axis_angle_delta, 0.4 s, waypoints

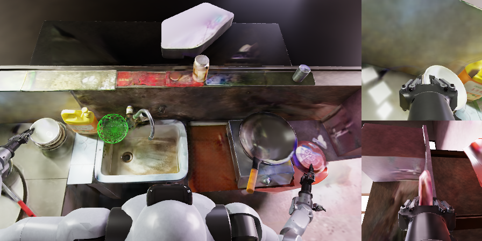R 302 -822 -20, 87 -47 -14, -12 6 -99, 37. L 499 700 135, 83 -14 -54, 5 -95 32, 23. Camera -5 2 1240, 44 -6 -90, -4 -100 5

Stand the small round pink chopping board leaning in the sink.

right position: 0.1 0.1 0.6; rotation: 0.46 0.75 0.48 0.1; gripper: 0.0
left position: -0.4 0.2 0.7; rotation: -0.03 1.00 -0.02 0.4; gripper: 2.3
